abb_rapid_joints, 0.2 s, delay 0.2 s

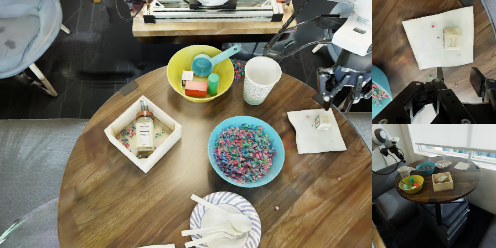R joints 21 10 4 -124 -23 151 49, 579 250 109, 34 -3 -94, 10 99 1, 41. Camera 938 -98 728, -45 0 -89, 0 100 0
MoveAbsJ [20.7,9.5,4.2,-124.2,-23.4,150.6,48.8], vmax, fine, tool0;
g_MoveTo 41.4;

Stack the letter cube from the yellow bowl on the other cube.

MoveAbsJ [16.7,-0.8,4.5,-127.3,-11.1,140.2,32.6], vmax, fine, tool0;
g_MoveTo 41.8;
